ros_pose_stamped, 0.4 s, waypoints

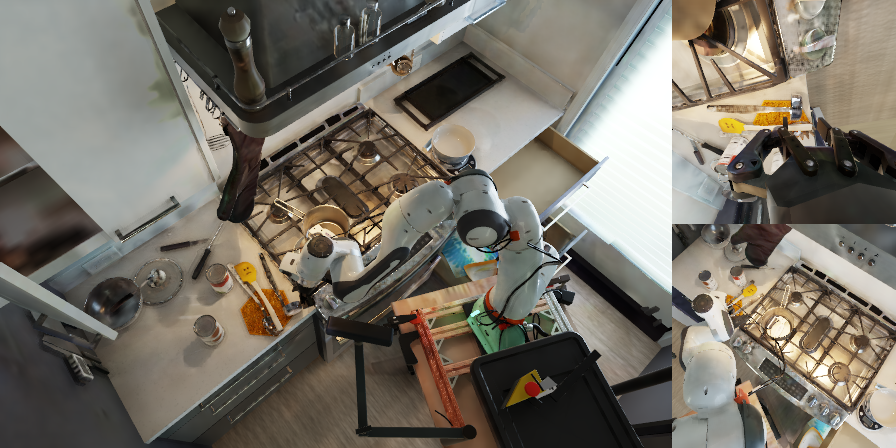R 186 635 142, 0 26 -97, -98 -17 -5, 52. Camera -321 627 1531, 47 -11 -88, -24 -97 0
pose: {position: {x: 0.1865, y: 0.6354, z: 0.1419}, orientation: {x: -0.761, y: 0.636, z: 0.082, w: 0.099}}
gripper: {position: 0.0521}

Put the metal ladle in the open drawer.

pose: {position: {x: 0.1862, y: 0.6593, z: 0.0628}, orientation: {x: -0.759, y: 0.637, z: 0.085, w: 0.100}}
gripper: {position: 0.0515}
